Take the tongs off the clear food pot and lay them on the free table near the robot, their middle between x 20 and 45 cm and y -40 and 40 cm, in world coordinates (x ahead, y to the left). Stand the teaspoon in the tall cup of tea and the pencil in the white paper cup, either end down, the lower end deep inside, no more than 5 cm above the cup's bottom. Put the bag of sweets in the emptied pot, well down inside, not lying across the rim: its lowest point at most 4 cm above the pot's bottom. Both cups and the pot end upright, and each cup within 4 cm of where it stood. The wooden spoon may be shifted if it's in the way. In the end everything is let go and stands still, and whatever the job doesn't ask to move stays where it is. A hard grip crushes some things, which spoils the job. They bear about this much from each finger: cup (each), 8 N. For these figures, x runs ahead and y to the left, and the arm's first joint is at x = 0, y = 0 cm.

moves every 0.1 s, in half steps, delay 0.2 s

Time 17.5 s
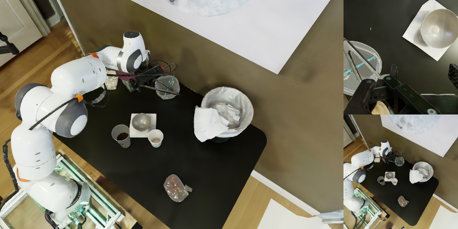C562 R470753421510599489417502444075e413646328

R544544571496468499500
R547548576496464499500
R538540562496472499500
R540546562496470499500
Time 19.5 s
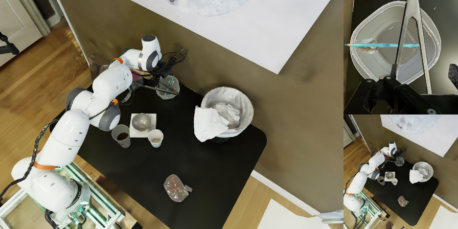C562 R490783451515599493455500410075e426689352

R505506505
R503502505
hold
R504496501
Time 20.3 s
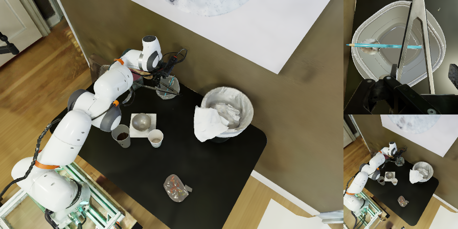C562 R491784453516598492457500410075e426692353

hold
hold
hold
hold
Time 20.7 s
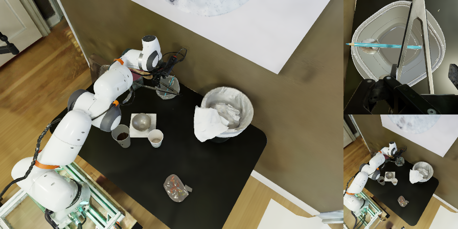C562 R491785452517598492458500409075e426693353

hold
R506522503500502500500
R507542505500504500500
R509548508
R509552508
R509546508
R509538506
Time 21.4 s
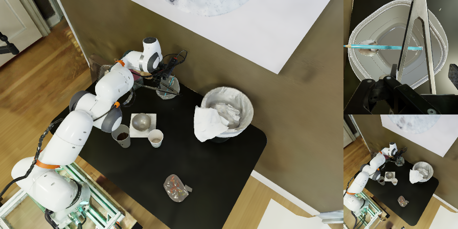C562 R491789452516598491458499409075e427697354

R509530506
R509522506
R507516505
R507516505
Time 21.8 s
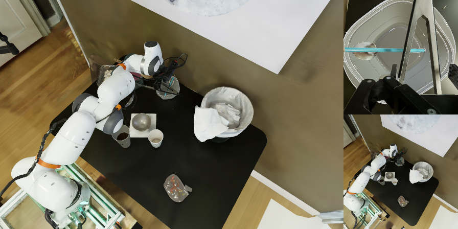C562 R492795453516598491457499410075e427703354

R506516503
R506518501
R504514501
R504510501
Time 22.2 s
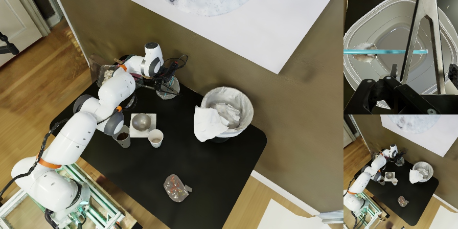C562 R492798453516598491457499410075e427706355

R504504503
R504500503
R504500503
hold
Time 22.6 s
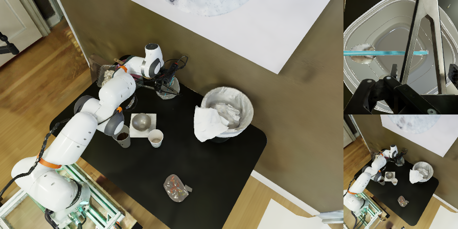C562 R493799453516598491457499410075e427707355

hold
hold
hold
hold
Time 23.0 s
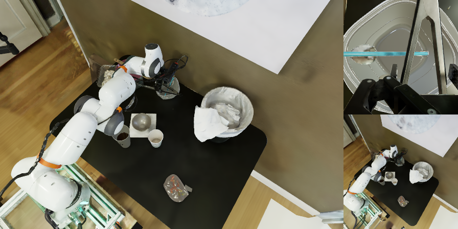C562 R493799453517598491457499410075e427707355

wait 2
R500500502502502502475
R500498502502502502475
R500498502502502502477
R500498498502502502487
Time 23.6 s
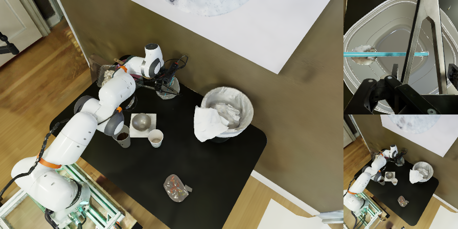C562 R493799453517598491457499410068e427708355

R505502495
R510504492
R517502487
R521502483
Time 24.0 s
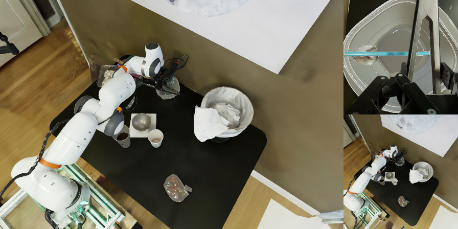C562 R494798453517598492456500410051e427708355

R519502485
R519502487500500502495
R518502489500500502495
R516502489
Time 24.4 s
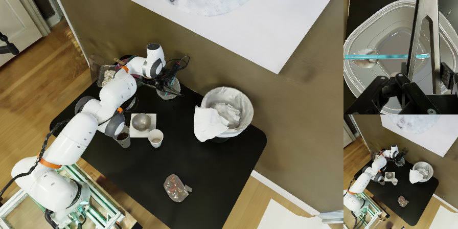C562 R496798452517598492456500410050e428708354

R517504487500500502495
R517502485500500502495
R515502486500500502460
R512504488500500502460e507506495
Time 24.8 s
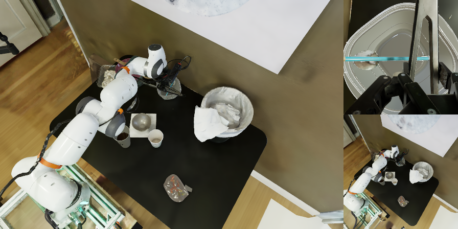C562 R498798451517598492456501410044e428709354

R508504489500500502460
R504504491500500502463
R503504492500500502463e502506498
R501504492500500502463e502506498
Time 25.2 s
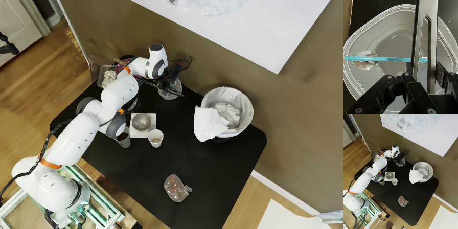C562 R499798451517598492456501410037e429709353

R501504492
R501504494e502506498
R499504494e500506500
R499504494
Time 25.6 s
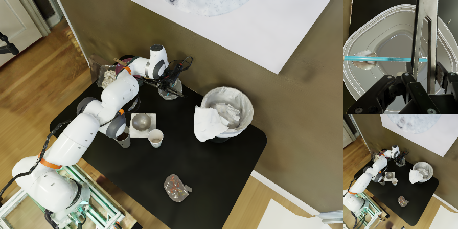C562 R500798450516598493456501410037e429709353

R499504496e498506502
R499504496e498506502
R499504496
R499504496
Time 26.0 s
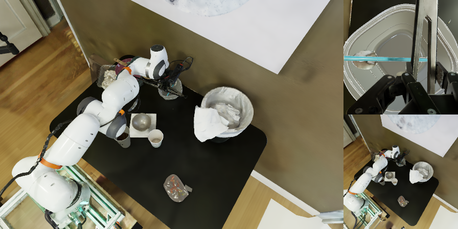C562 R500798450516598493456501410037e429709353

R499504496
R499504496
R499504496
R499504496
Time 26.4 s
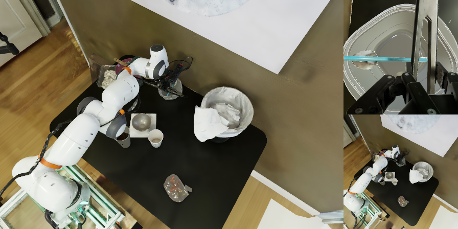C562 R500798450516598493456501410037e429708353

R499496496
R499490496
R506488479e507462493
R515486464
R523484441e521408473
R526482423
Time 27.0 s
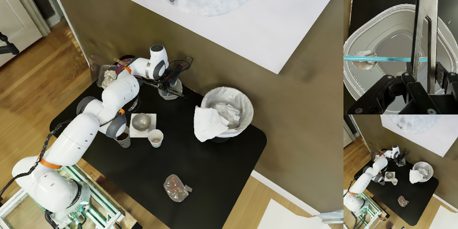C562 R500798450516598493457501410037e430706352

R522480411
R517478404
R510474400
R504470397
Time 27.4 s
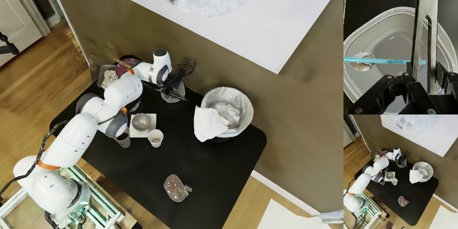C562 R505798441516598493456501410037e434695348

R497462402
R490452409
R465446425
R440444440500500498490
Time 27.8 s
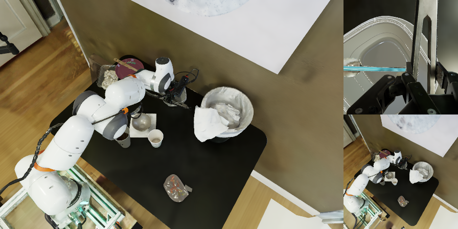C562 R507798426515599492456499410037e436682342

R440446463
R428446473501504496490
R424448480501508496490
R418450483501508496490
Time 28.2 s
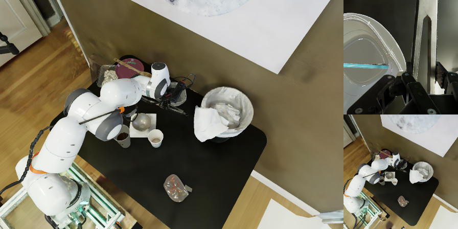C562 R499796416514599491458497409037e434670337

R438452493503508494490
R438452495503508494490
R436452497503510494490
R427452497503510494490
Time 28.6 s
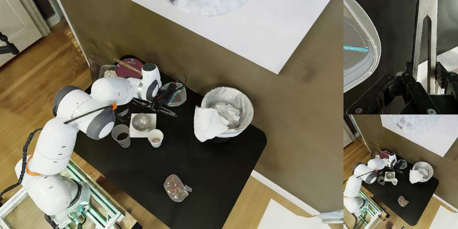C562 R487794411512599489458495409037e429661334

R444454504503510492490
R442454508503510492490
R437456509503510492490
R429456510505510495490
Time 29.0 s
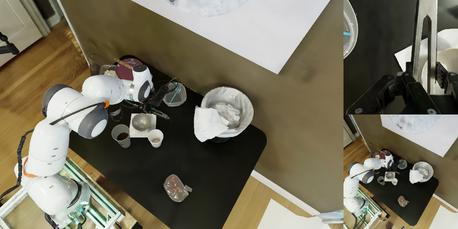C562 R475793407511599487456493410037e424655332

R447458515505508495490
R444458516505508495490
R440458518505510493490
R430460518505510493490
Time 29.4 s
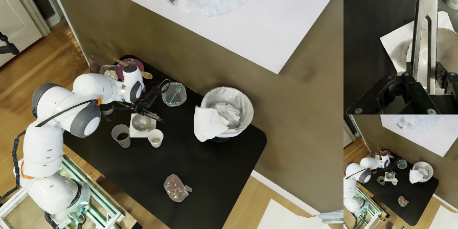C562 R463792404511598486456492411037e419651330

R445462523507510493490
R443462524507510493490
R440464526507510493490
R430466526507510493490
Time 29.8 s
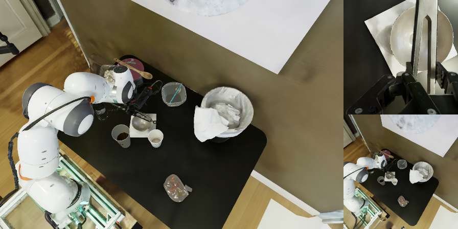C562 R451791402510598485454491411037e415647329

R446468531507508493490
R443470534507508493490
R441474536509510494490
R430478538509510494490
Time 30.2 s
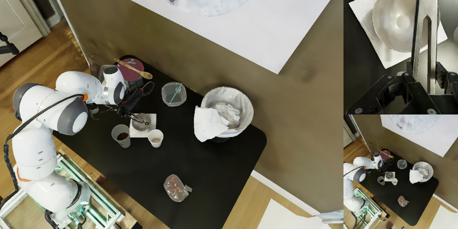C562 R440791400510598484453491412037e411645328

R446476539509510494490
R444482541509508494490
R441488544511510494490
R433494545511510494490
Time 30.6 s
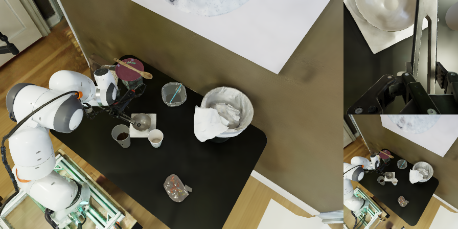C562 R428793399510598484452491413037e407644328

R449490546511510494490
R446498549511510494490
R444506551511510494490
R436518553511510494490
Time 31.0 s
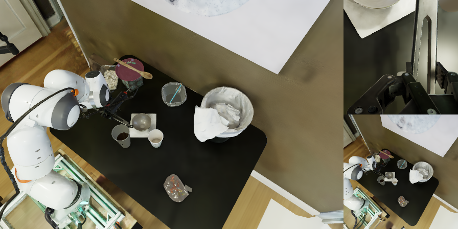C562 R418796398510598486451492413037e404644330

R450514554509508496490
R449526556509510496490
R451536558511510496490
R447546560511510494490
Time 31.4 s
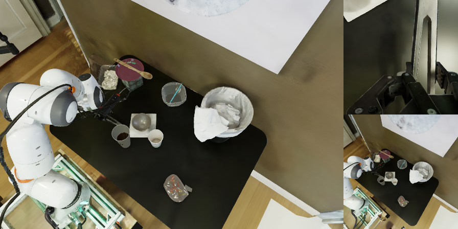C562 R408800397510599487450494414037e401645332

R461536558511510496490
R469538557509510496490
R479536559509510496490
R487536563509508494490
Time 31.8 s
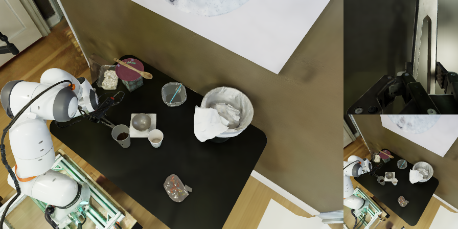C562 R398807397510599488449495414037e399648337

R492528566509508494490
R500526569509508494490
R506524570509508494490
R512522571509506494490
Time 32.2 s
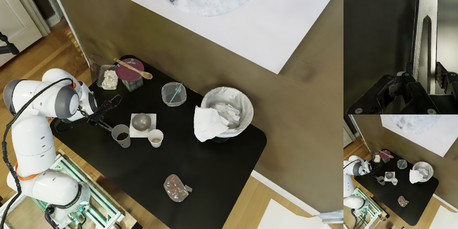C562 R394812395509599488448495415037e398651341

R514516572509506494490
R514514572509506494490
R514514572509506494490
R514514570509506494490
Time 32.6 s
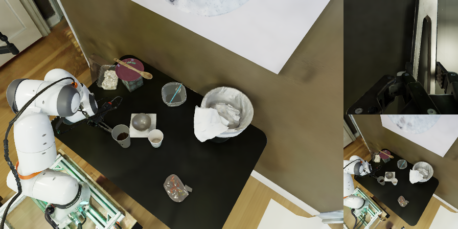C562 R393816395509599488448495415037e398654343

R512516569507506493490
R512510567507506493490
R514506570509506494490
R514502570509506494490
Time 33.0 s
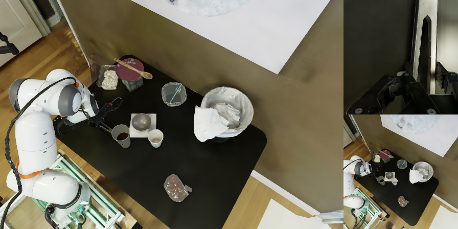C562 R393818396509599488448495415037e398656345

R514502568509506494490
R512502567507506493490
R512502567507506493490
R511502563507506493490
R511502555507504495490
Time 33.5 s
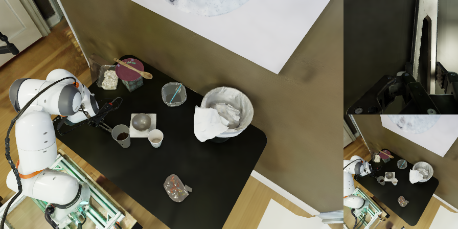C562 R394819397510599489447496415037e398656345

R510502545505502497490
R510500536
R509500528
R507500518
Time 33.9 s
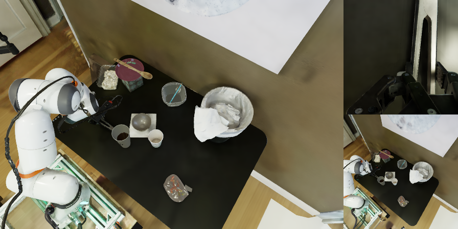C562 R394819401511599491446498416037e396657346

R503500507
R500500500
hold
hold
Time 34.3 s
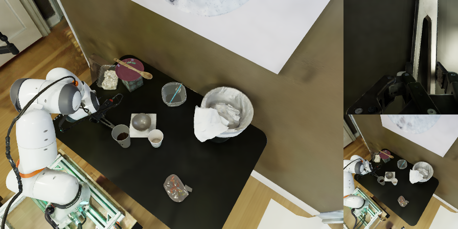C562 R395819404512599492446500416037e397658347

hold
R500500498500500500540
R500500498500500500540
R500500498500500500540
R498498498500500500532
R496494497500500500523
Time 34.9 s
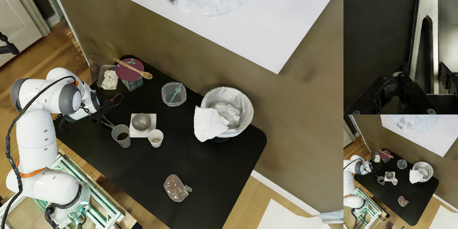C562 R395820404512599492445500416050e397659348

R496490497500500500514
R498486500502500500505
R500486500
R500486500
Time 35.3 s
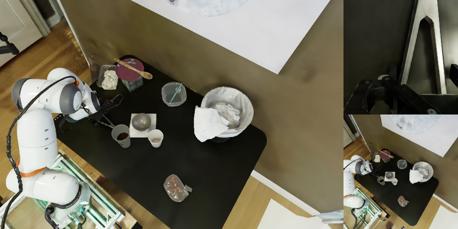C562 R395821404512599491445499416078e397660348

R500486500
R500488498
R499492496
R497496491
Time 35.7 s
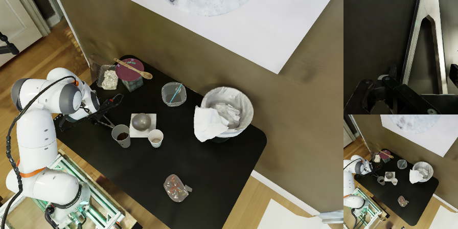C562 R395820405512599492445500416078e396659348

R498498489
R497500493
hold
hold
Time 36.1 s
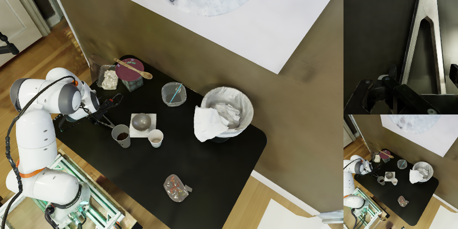C562 R395819404512599492446500416078e396658347

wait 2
R500476502
R500452502
R502428500500500500460
R509410497498500500460
R538408501498506500460
